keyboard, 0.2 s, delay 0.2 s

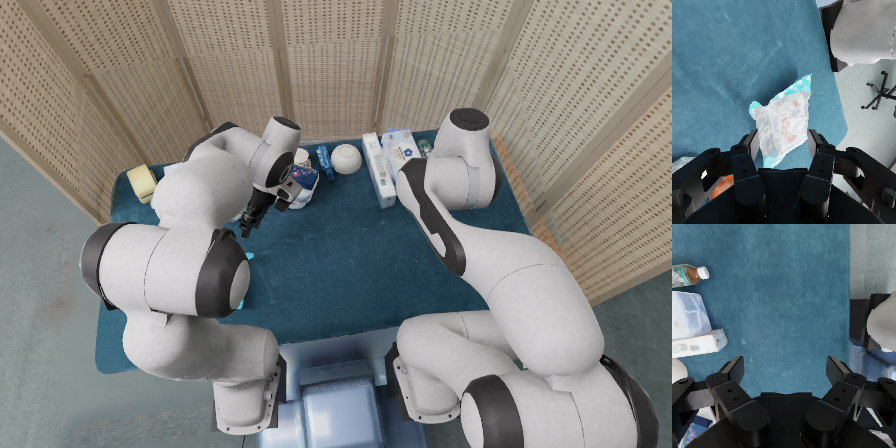R 238 855 480, 0 100 0, 6 0 -100, 85. L -233 964 481, -37 83 -42, -30 -53 -79, 52. Camera 1173, 0 89 46, 100 0 0

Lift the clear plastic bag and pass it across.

L> d7 f30 w4 k8 e7 j4
